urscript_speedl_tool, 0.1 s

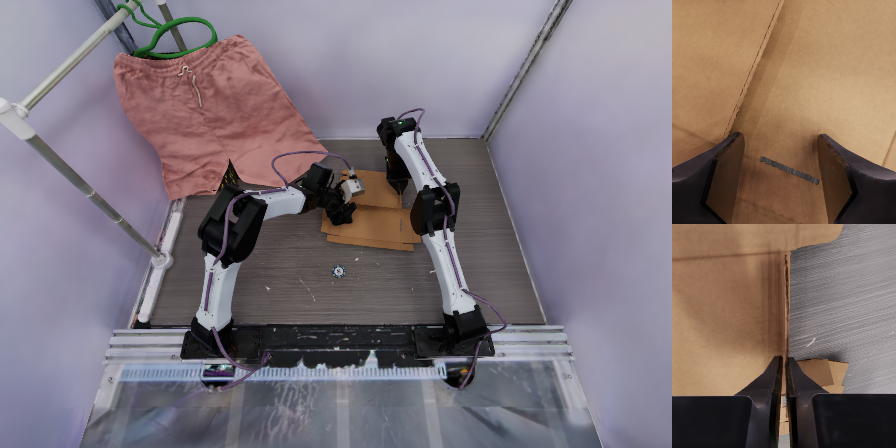R 204 813 593, 25 96 8, 96 -24 -11, 1. L 29 835 519, 75 62 20, 26 -1 -97, 55. Camera 855, -1 87 49, 100 1 0

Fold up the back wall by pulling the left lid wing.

speedl(in_tool([0.000, 0.000, 0.000, 0.00, 0.00, 0.00]), a=5) # right
rq_move(255) # right
speedl(in_tool([0.000, 0.000, 0.000, 0.00, 0.00, 0.00]), a=5) # left
rq_move(100) # left
